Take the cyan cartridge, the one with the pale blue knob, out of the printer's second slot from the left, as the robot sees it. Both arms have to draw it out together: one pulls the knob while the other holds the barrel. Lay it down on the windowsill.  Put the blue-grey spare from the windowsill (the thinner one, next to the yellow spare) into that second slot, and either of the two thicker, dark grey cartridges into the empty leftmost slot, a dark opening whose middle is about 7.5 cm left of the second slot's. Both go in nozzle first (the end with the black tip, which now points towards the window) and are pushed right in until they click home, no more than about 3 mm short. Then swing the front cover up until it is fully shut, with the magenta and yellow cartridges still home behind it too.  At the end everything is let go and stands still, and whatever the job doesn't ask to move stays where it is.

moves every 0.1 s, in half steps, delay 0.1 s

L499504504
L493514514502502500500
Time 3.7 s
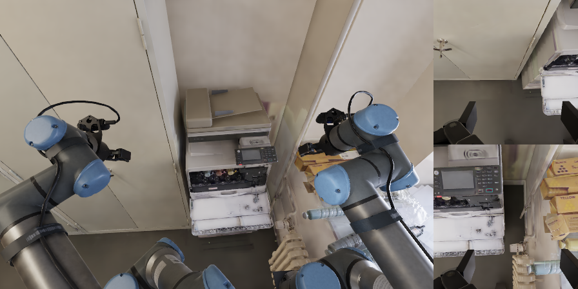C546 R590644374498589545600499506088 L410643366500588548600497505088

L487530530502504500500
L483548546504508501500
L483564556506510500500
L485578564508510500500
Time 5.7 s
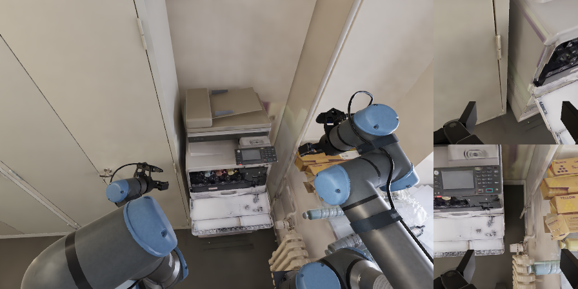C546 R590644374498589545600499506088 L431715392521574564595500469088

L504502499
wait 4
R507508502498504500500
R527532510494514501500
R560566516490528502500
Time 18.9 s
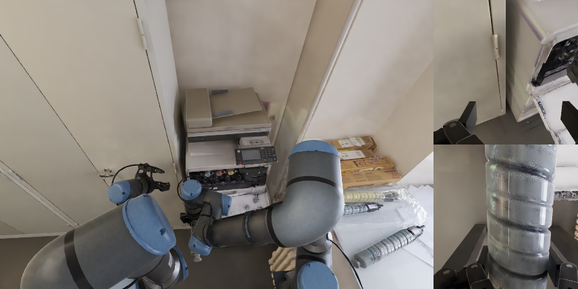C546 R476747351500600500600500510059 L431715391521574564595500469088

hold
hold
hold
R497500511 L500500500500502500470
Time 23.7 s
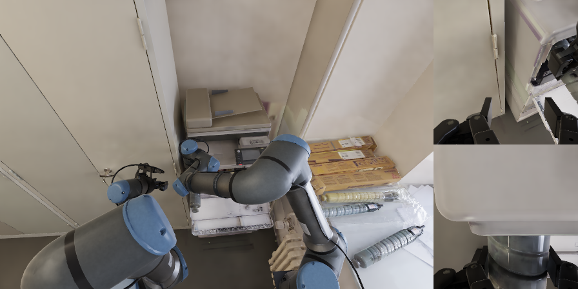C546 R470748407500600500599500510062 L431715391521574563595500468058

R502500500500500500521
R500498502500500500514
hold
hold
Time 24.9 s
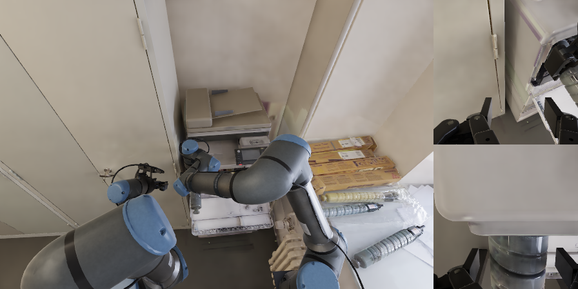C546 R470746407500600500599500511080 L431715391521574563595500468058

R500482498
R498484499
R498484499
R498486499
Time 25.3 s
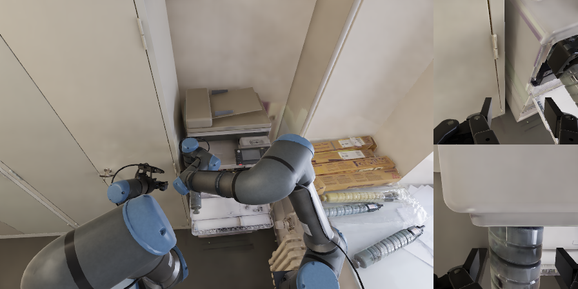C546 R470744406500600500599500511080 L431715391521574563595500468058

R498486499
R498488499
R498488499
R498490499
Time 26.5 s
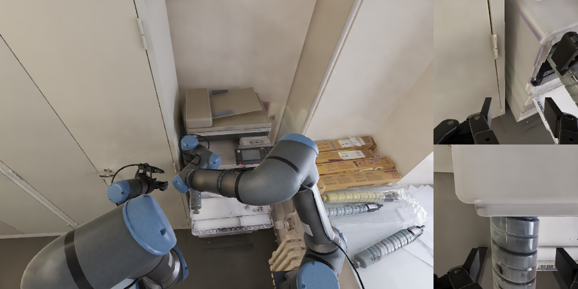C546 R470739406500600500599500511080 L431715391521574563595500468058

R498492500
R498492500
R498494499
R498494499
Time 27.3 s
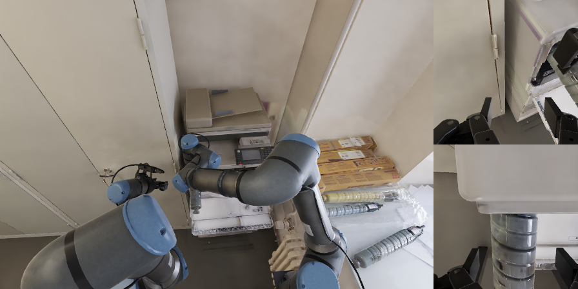C546 R470737406500600500599500511080 L431715391521574563595500468058

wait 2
R509472502
R540400504
R587308502
R630244491
R654236473
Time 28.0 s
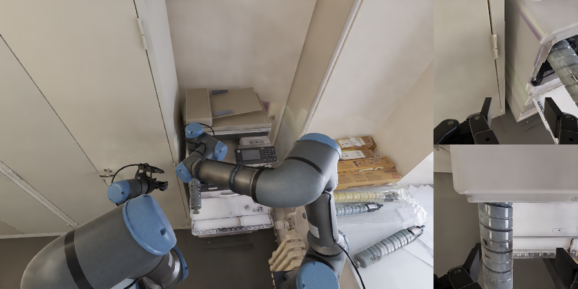C546 R484709405500600500599500510080 L431715391521574563595500468058

R648274458
R608350462
R551432481
R514484497
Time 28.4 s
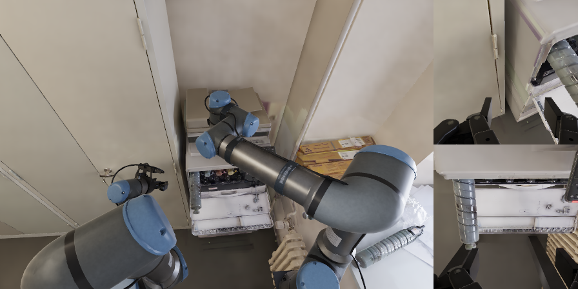C546 R505677399500600500599500510080 L431715391521574563595500468058

hold
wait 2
L506504499498498500500
L521510493493496498500
L545522484486494495500
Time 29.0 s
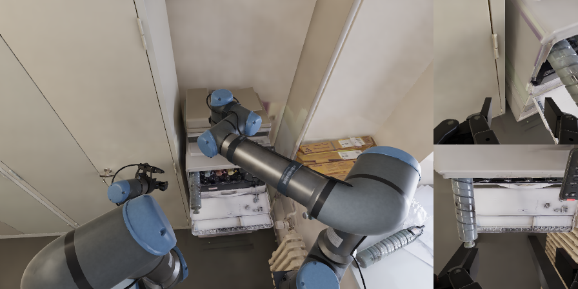C546 R505677399500600500599500511080 L432715391521575563595499470058

L567532472480490495500
L583538462476486496500
L591542452474482496500
L595544444475480498500
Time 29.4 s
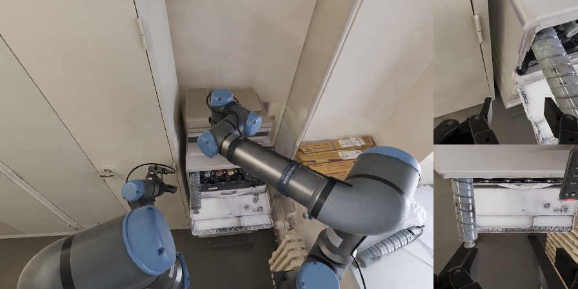C546 R505677399500600500599500511080 L446721385518583553597493478058

L595544436475478500500
L591538429478478504500
L582532427481476507500
L572526428486476510500
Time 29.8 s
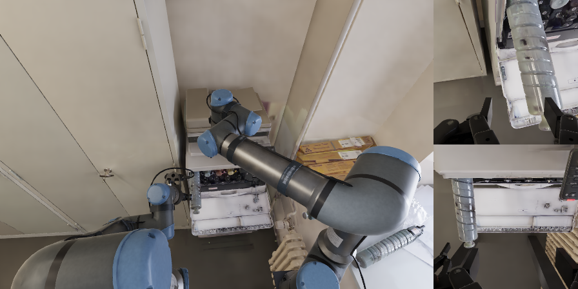C546 R505677399500600500599500511080 L464729371508590542600493496058

L561520433490478511500
L550514439496482509500
L541508450500484506500
L529506461501488506500
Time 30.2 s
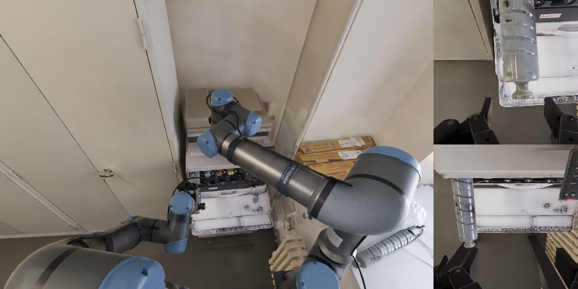C546 R505677399500600500599500511080 L473731361499592540600498507058

L517502477501492504500
L507504488
L501502496
hold
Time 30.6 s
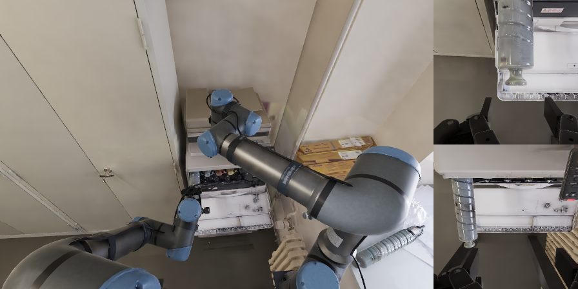C546 R505677399500600500599500511080 L475732359496591541599500511058

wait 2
L501512504502502500500
L501522510504502501500
L499530513506500500500
L499530513
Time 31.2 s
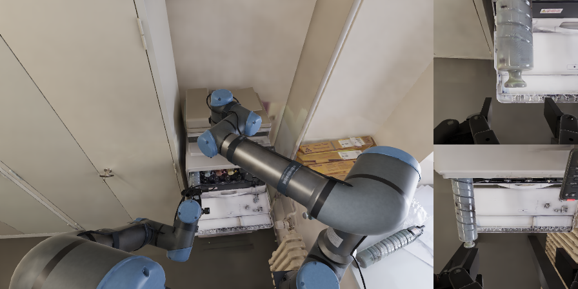C546 R505677399500600500599500511080 L475735360496590543599500510058

L499532511504500501500
L499532513506500500500
L499528511506500500500
L501526512
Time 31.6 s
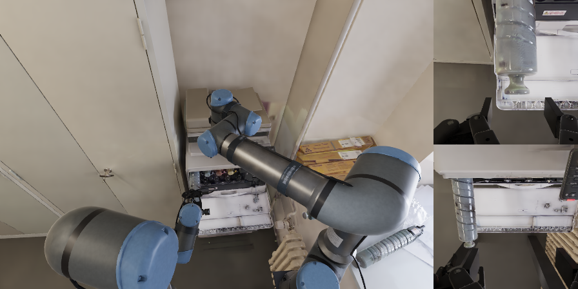C546 R505677399500600500599500511080 L474740362496589546599500510058

L499526513502500501500
L498528515
L498528515504500501500
L498530517
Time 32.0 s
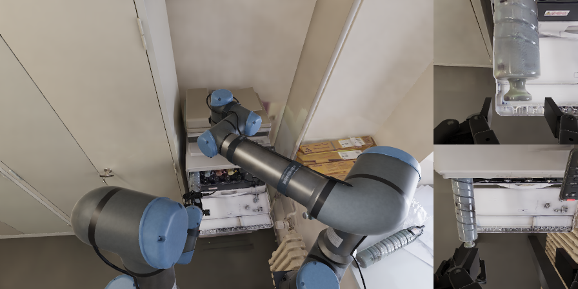C546 R505677399500600500599500511080 L474746365495588548599500510058

L500530516504500501500
L499524513
L500512506
L500504502
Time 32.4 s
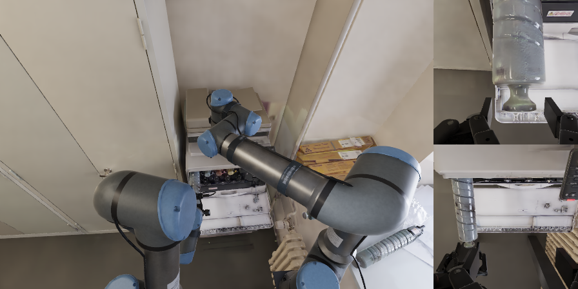C546 R505677399500600500599500511080 L474749367495587549599500510058

L500500502500502500460
L500500502500500500460
L500500502500500500460
L500500500500500500460
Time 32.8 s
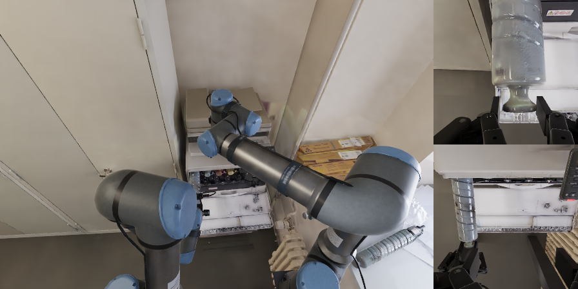C546 R505677399500600500599500511080 L474749367495587549599500510036

L500500500500500500464
L500500500500500500464
L500500500500500500464
hold
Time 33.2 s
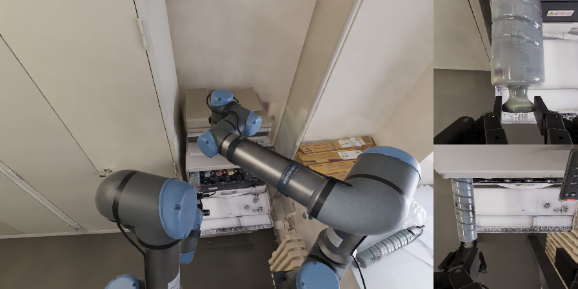C546 R505677399500600500599500511080 L474749367495587549599500510036

hold
hold
hold
L500488502
L499476502
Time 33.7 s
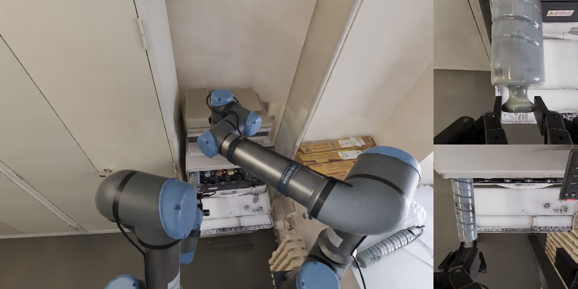C546 R505677399500600500599500511080 L474749367495587549600500510036

L497466505
L497472505
L498484517504500499490
L499494527
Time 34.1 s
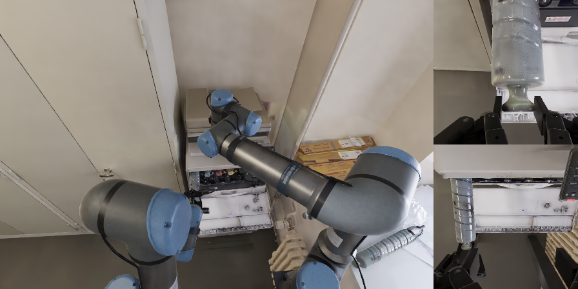C546 R505677399500600500599500511080 L474744369495587550600500510036

L496498534506500500490
L496498534506500500490
L496498534506500500490
L496498534506500500490
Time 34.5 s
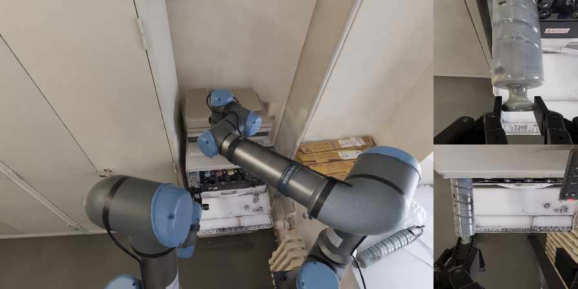C546 R505677399500600500599500511080 L473744375495585553600500510036

L497498528
L497500528504500501490
L495498530504500501490
L496500532506500500490
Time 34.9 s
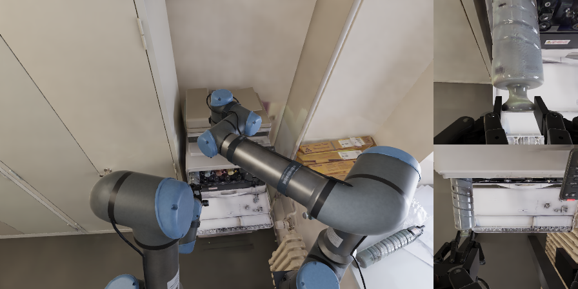C546 R505677399500600500599500511080 L473744379495583555600500510036

L494498534506500500490
L496498534506500500490
L496498534506500500490
L496498526
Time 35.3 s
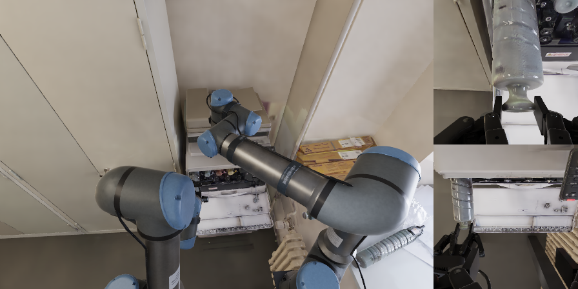C546 R505677399500600500599500511080 L472743385495581558600500510036

L495498528504500501490
L497498530504500501490
L496500534506500500490
L496500534506500500490
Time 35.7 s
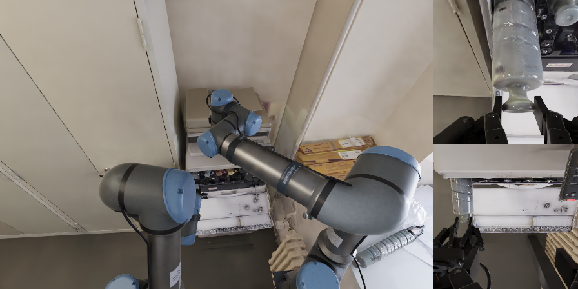C546 R505677399500600500599500511080 L471743391494579561600500510036

L494498534506500500490
L496498534506500500490
L496498526
L498500515502500501514
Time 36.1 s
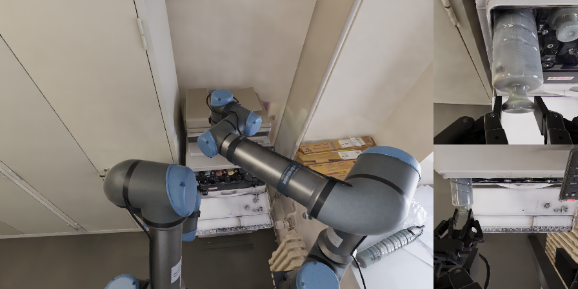C546 R505677399500600500599500511080 L471743396494577563600500510036

L499500504500500502511
L500500500500500500511
L502500500500500500507
hold
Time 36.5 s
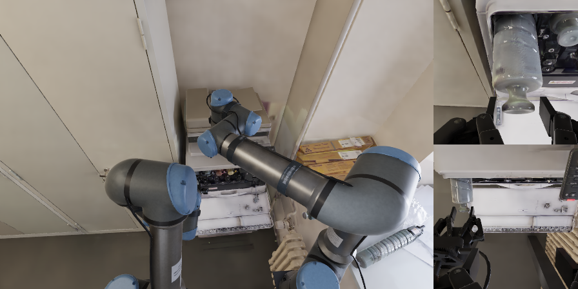C546 R505677399500600500599500511080 L471743397494577564600500509047

hold
hold
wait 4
L501502489
L502502477
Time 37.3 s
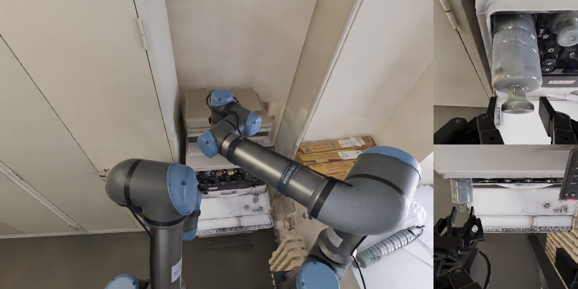C546 R505677399500600500599500511080 L471743397494577563600500510047

L502502468
L502500468
L502498483502500500460
L500498494502500500460
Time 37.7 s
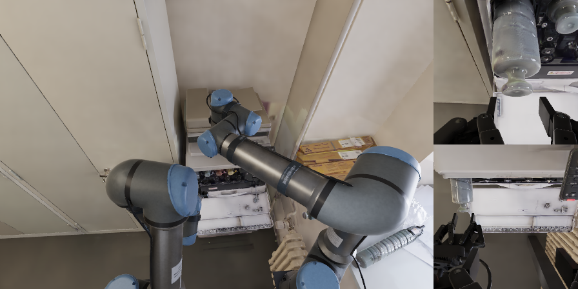C546 R505677399500600500599500511080 L471744391494577563600500510047

L499498502500500500460
L498500500500500500476
L498498500500500500492
hold
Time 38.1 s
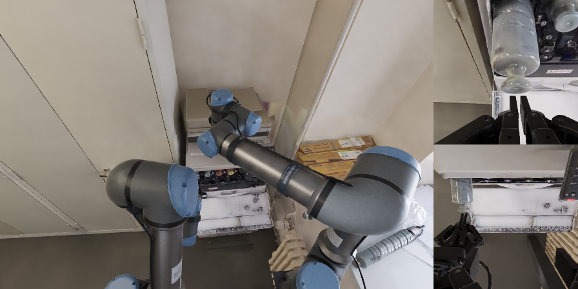C546 R505677399500600500599500511080 L472744391494577564600500509006

hold
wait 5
L499500513
L498502523502500501500
L496502534
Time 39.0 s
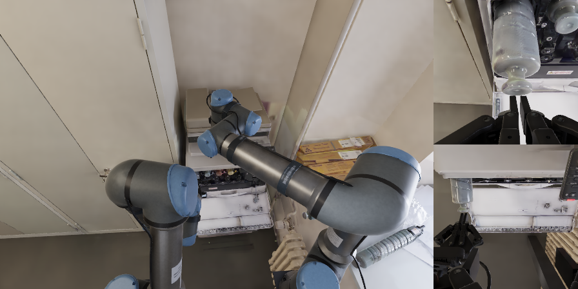C546 R505677399500600500599500511080 L471743393494577564600500509006

L496502532504498501500
L496500534504498499500
L496502532504500499500
L496502534504500501500
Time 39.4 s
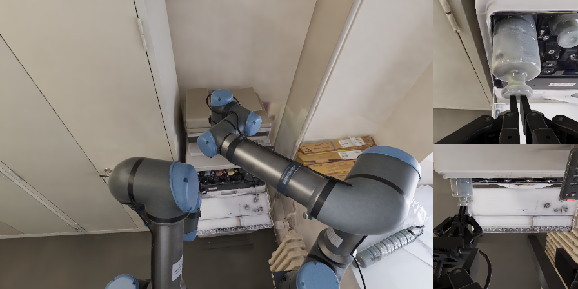C546 R505677399500600500599500511080 L471744399493575566599500510006

L498502525
L498500523504500501500
L498500523
L497502528
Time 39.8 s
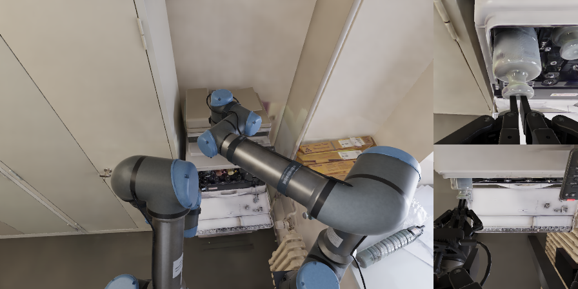C546 R505677399500600500599500511080 L470744404493574567600500510006

L498502525502500500500
L499502521
L499502521504500501500
L499500519
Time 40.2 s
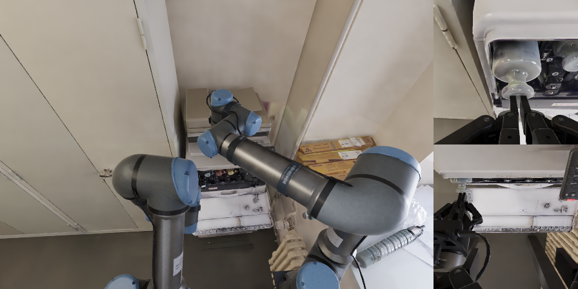C546 R505677399500600500599500511080 L470744408493573568600500510006

L498502517
L498500515
L498502515
L499502513502500500500
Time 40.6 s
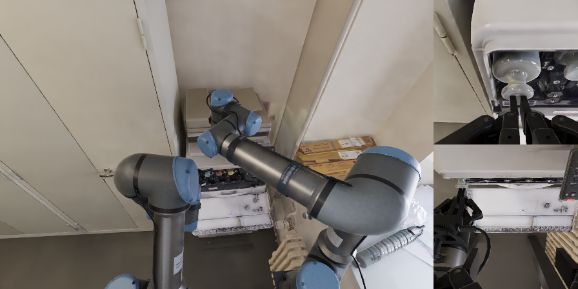C546 R505677399500600500599500511080 L469744411493572569600500510006

L499502511
L498500509
L498500509
L500502506
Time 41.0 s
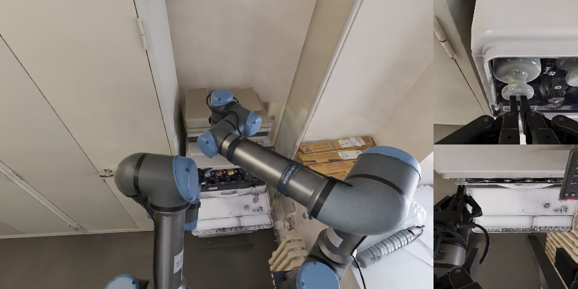C546 R505677399500600500599500511080 L469744412493571570600500510006

L500502506
L500502506
L500502506
L500502506
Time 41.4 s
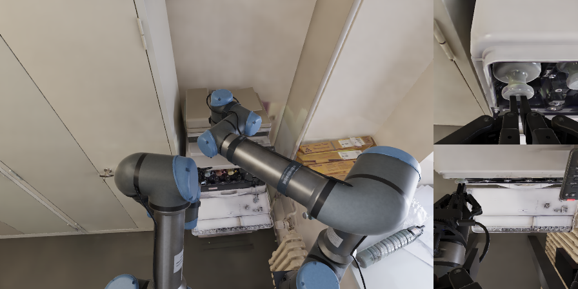C546 R505677399500600500599500511080 L469744414493571570600500510006

L501502504
L501502504
L499502504
L499502504
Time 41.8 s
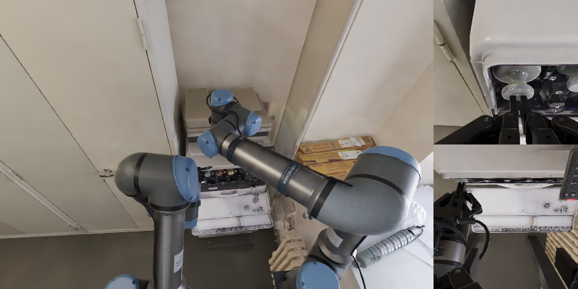C546 R505677399500600500599500511080 L469744414493571570600500510006

L499502504
L501502504
L501502504
L499502504
